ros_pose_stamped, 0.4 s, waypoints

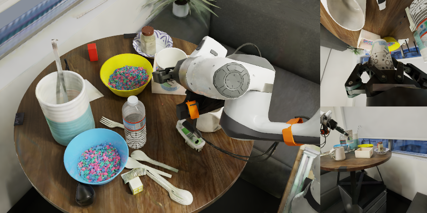R 529 2 191, 61 -49 -63, 64 77 2, 77. Camera 222 640 888, 30 -56 -77, -88 -48 0
pose: {position: {x: 0.5286, y: 0.0016, z: 0.1906}, orientation: {x: 0.308, y: 0.848, z: -0.139, w: 0.409}}
gripper: {position: 0.0766}

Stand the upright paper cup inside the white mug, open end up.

pose: {position: {x: 0.4229, y: -0.0053, z: 0.1961}, orientation: {x: 0.332, y: 0.843, z: -0.156, w: 0.393}}
gripper: {position: 0.0767}
